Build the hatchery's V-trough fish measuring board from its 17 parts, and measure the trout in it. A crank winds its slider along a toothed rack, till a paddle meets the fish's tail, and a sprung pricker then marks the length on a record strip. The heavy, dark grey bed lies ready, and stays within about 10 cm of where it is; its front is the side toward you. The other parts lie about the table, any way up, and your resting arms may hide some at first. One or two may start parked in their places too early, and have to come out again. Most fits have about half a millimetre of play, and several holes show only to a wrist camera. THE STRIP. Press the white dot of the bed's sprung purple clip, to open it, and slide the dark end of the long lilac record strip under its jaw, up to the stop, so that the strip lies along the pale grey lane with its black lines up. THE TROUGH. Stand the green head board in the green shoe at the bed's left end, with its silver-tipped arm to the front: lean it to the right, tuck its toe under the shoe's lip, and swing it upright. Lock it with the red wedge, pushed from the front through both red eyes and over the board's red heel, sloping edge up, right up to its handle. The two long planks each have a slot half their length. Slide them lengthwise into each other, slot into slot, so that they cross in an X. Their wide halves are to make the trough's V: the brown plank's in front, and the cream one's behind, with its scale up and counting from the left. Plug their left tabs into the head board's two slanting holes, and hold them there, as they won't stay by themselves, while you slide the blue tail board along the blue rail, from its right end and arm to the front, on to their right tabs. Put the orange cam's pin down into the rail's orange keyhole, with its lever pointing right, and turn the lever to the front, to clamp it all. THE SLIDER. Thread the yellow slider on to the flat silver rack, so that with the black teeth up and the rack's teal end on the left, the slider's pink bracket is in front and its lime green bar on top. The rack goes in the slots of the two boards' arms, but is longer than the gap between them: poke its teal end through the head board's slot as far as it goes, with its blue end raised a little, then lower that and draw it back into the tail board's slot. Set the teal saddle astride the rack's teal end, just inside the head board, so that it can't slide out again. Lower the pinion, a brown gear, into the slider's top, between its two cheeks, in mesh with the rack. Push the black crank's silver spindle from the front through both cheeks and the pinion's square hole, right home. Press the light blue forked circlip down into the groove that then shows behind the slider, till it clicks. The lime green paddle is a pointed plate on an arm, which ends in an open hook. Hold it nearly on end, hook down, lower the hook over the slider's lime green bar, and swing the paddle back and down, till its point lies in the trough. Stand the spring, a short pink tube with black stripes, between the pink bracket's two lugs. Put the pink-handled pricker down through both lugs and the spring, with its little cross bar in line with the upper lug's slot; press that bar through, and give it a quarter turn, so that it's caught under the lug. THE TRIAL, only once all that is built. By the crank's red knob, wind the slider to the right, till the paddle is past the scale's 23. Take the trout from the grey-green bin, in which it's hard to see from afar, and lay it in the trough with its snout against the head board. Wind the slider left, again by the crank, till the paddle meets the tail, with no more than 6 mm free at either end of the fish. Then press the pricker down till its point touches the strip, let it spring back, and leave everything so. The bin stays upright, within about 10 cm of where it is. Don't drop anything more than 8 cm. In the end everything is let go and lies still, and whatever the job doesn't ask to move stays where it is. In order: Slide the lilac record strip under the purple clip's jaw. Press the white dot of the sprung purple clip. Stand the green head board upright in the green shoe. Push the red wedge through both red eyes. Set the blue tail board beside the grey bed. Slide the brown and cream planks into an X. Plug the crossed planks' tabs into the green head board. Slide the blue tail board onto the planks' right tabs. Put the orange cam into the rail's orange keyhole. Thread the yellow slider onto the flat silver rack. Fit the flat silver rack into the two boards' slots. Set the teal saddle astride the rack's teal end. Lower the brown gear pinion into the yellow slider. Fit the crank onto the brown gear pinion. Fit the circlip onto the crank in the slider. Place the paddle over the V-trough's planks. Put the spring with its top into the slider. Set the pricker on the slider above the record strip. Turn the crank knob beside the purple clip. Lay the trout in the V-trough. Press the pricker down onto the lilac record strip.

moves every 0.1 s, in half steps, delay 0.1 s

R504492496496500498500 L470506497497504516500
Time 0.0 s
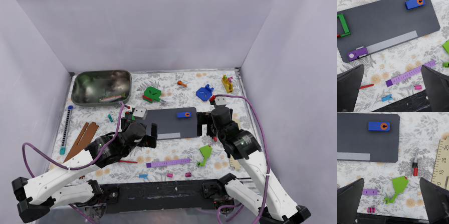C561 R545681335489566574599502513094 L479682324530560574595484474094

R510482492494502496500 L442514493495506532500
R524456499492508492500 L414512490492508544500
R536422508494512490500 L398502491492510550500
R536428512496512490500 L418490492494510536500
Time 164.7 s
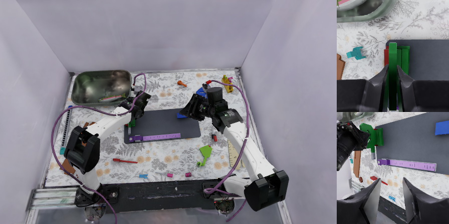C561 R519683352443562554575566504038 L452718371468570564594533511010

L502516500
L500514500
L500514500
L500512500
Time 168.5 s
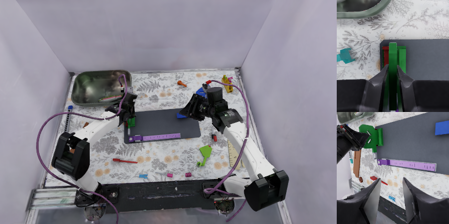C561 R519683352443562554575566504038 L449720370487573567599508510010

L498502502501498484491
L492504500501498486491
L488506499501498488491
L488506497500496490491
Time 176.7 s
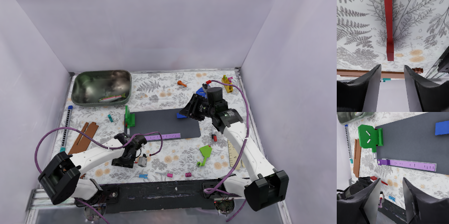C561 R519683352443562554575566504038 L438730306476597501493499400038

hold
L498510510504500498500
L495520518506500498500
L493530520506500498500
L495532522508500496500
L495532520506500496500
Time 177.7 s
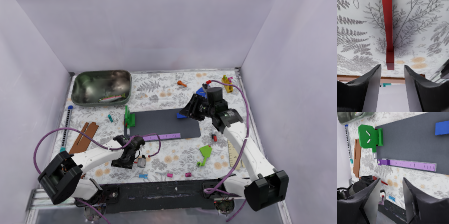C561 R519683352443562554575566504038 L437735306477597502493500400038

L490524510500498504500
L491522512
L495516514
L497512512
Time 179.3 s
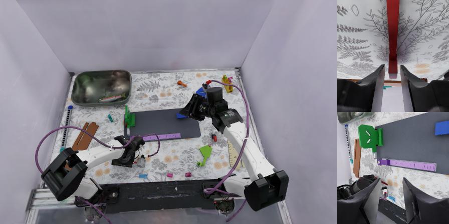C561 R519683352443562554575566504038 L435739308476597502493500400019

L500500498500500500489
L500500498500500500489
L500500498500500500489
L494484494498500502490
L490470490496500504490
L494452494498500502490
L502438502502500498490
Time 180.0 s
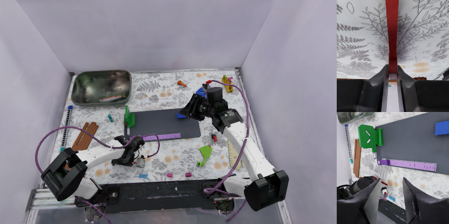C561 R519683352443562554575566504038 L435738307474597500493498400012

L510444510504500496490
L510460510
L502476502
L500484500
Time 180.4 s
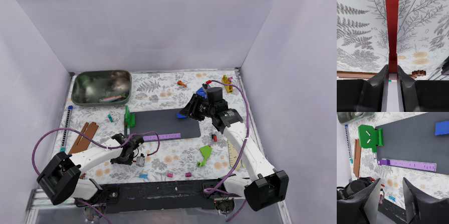C561 R519683352443562554575566504038 L435732307475597501493500400012

L502484502
L504484504
L504486504
L504490506
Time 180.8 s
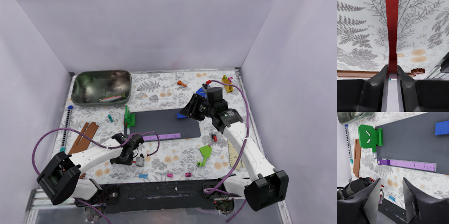C561 R519683352443562554575566504038 L435732307475597500493499400012

L502494502
hold
hold
hold
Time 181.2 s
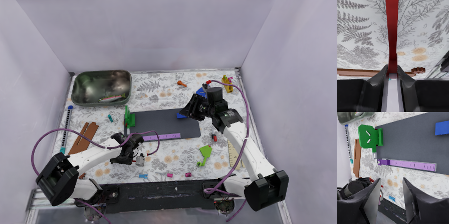C561 R519683352443562554575566504038 L435730307475597501493499400012

hold
L500480504500486500490
L498460508498474502490
L499446518498458502490
L497446520498448502490
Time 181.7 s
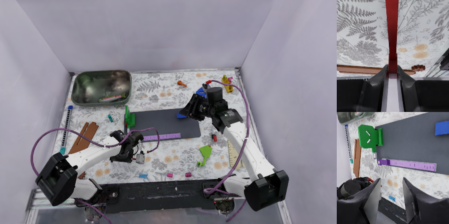C561 R519683352443562554575566504038 L436726310476597502498501400012

L493456514494444504490
L492462510492442504490
L492466508492440504490
L496470506492440502490
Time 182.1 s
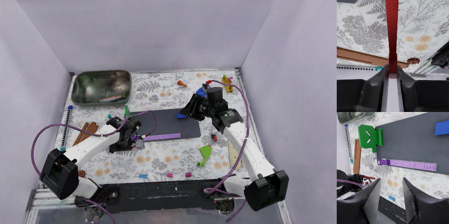C561 R519683352443562554575566504038 L435717316476597499522504403012

L496476502492440500490
L498478500492440500490
L500484498494438498490
L502486498494438498490
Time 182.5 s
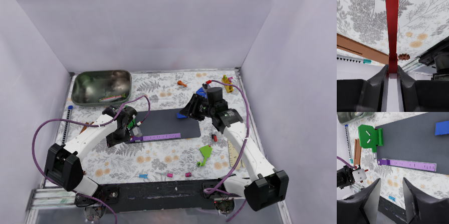C561 R519683352443562554575566504038 L434712320478597494547505412012

L504492494494438498490
L506494494492438498490
L510500494492438498490
L512504495494438496490
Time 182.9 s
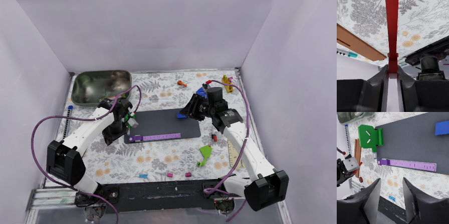C561 R519683352443562554575566504038 L433708322482598489569505428012

L514506495494438496490
L516508495494438496490
L518510497494436496490
L522514499494436496490
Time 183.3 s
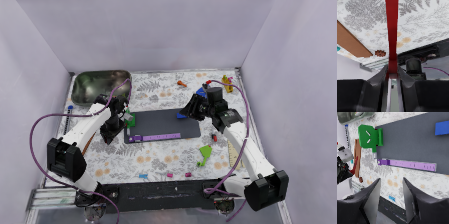C561 R519683352443562554575566504038 L433708323486598486586505449012

L522520499494436496490
L524522501494436494490
L526526503494436494490
L528532505494436494490
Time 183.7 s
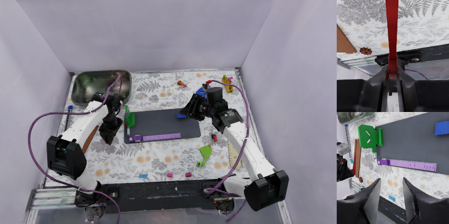C561 R519683352443562554575566504038 L434709323491598482596504474012

L532542511496438494490
L533554516496438494490
L531578519496440492490
L529598521498444492490
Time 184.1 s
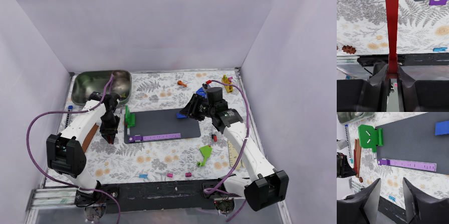C561 R519683352443562554575566504038 L435712325497598482600502499012

L525590521498454492490
L521590513498468494490
L520582507498478494490
L514582495494484494490
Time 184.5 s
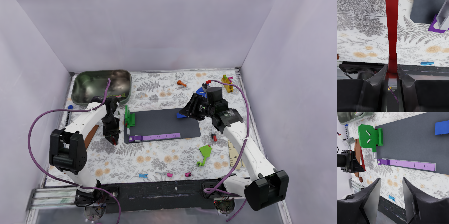C561 R519683352443562554575566504038 L437722327502598481598502517012

L512576493492486496490
L510566494494488496490
L510556494494490496490
L510548490494490496490
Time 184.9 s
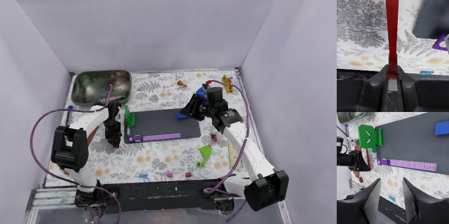C561 R519683352443562554575566504038 L437730326502598480598502520012

L508542490494492496490
L509542488492492496490
L509542486492492496490
L509542484490492496490
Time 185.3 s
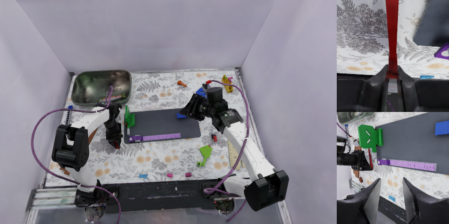C561 R519683352443562554575566504038 L437734326502598480598502521012

L509538482492492496490
L509532486492492496490
L509526486492492496490
L509522488492492496490
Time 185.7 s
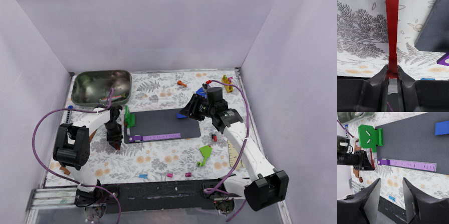C561 R519683352443562554575566504038 L437736326502598479598502521012

L509522486492492496490
L509520486492492496490
L507518488494494498490
L504512492496496498490
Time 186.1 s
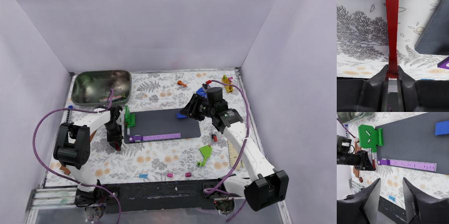C561 R519683352443562554575566504038 L437738325504597477597501523012

L504504498
hold
hold
hold
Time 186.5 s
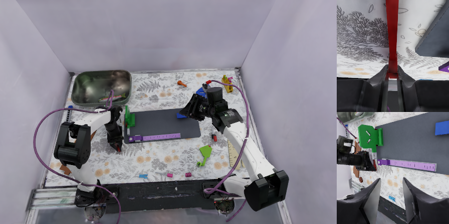C561 R519683352443562554575566504038 L438738324505597476597501524012

L500502500500500500529
L500502500500500500529
L500502500500500500526
hold
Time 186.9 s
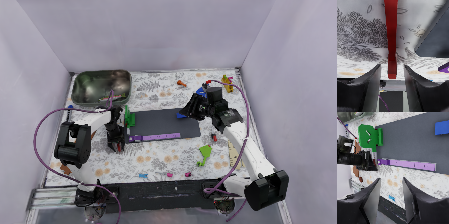C561 R519683352443562554575566504038 L438739324505597476597501524038

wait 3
L494480496496502502500
L492464494494502504500
L496444500494504498524
L499428512498506492524
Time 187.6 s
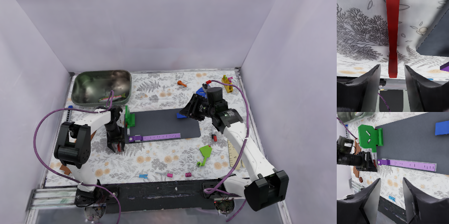C561 R519683352443562554575566504038 L438738323505597474597501525043

L500428506501508480518
L500432492499512470500
L499436476498516460500
L501434472500518450500
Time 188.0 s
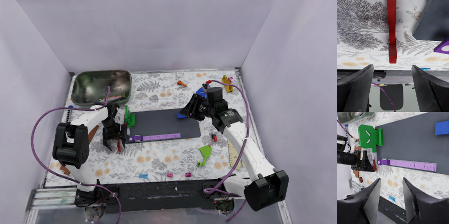C561 R519683352443562554575566504038 L437731324512595472597495524063

L503434472507520444500
L505436470511522440500
L507442468515524441500
L510448466519524439500
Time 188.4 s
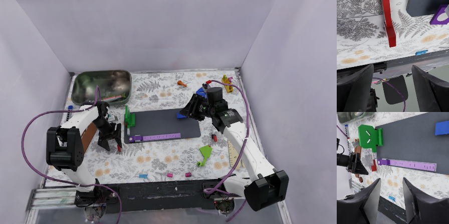C561 R519683352443562554575566504038 L436725322532591473594473520063

L509452470523524441500
L509454474529524441500
L511458480535524444500
L511460484539524446500
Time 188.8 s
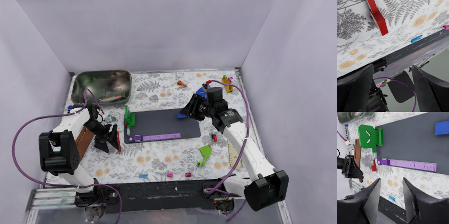C561 R519683352443562554575566504038 L435720319551583477586450510063

L511466488542522450500
L508468492546522452500
L508472494552522454500
L506474496556522459500
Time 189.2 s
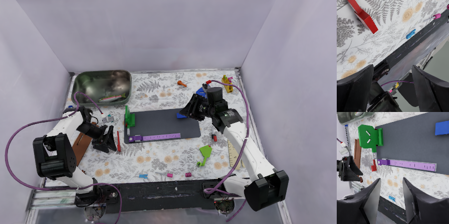C561 R519683352443562554575566504038 L434718317566574485574433495063

L506480500558524463500
L506484504560524467500
L506488508561524469500
L504492508563522473500
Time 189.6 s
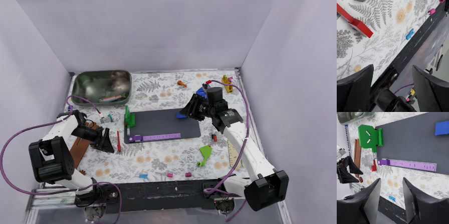C561 R519683352443562554575566504038 L433718316575565493562426474063

L501494514567522477500
L501496518571522479500
L499498522573524483500
L499502522573522485500
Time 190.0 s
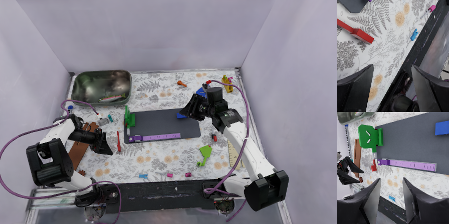C561 R519683352443562554575566504038 L431719316581559500552429452063

L499504524573522489500
L499504526572522491500
L499504528572524493500
L499504528572524495500
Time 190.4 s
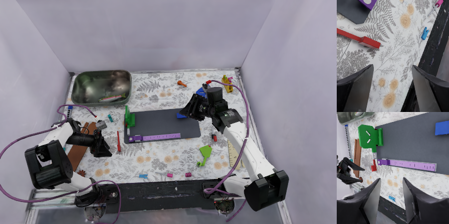C561 R519683352443562554575566504038 L430722317583555507543443430063

L499506528572522497500
L499506528572522497500
L499504530572522499500
L501504532570522501500
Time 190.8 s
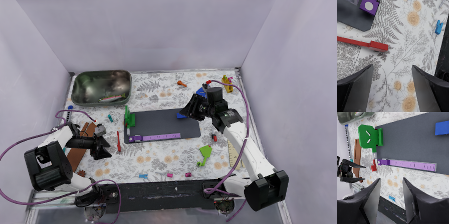C561 R519683352443562554575566504038 L429726318584552512535463414063

L503498528558518501500
L507496524548514500500
L511494521540512500500
L515496517536510498500
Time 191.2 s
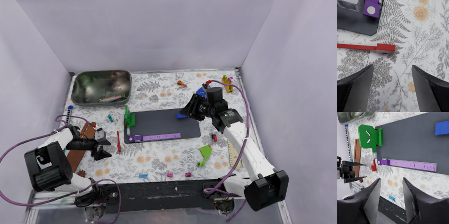C561 R519683352443562554575566504038 L429728320585551515528482406063

L519498513534510498500
L517492515528508497500
L513488515524506497500
L511482517520504497500
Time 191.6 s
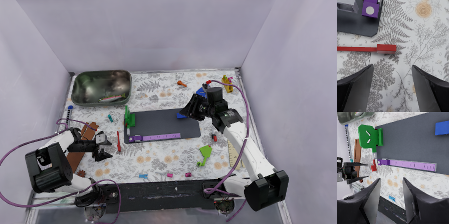C561 R519683352443562554575566504038 L429730320584551517525490404063

L511482513516504495500
L514482511514504495500
L514482509514504495500
L512484507512502495500
